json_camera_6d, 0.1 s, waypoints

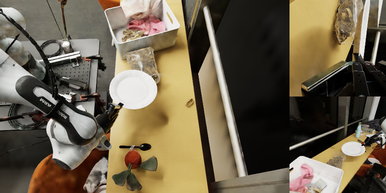R -109 41 865, 45 -52 72, 19 -73 -65, 2. Camera 956, 0 -46 -89
{"arm": {"position": [-0.109, 0.041, 0.865], "rotation": [-0.870, -0.435, 0.232, 0.195, -0.735, -0.650], "gripper": 0.002}}

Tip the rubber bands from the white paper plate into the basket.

{"arm": {"position": [-0.112, 0.101, 0.874], "rotation": [-0.830, -0.490, 0.267, 0.172, -0.680, -0.713], "gripper": 0.000}}
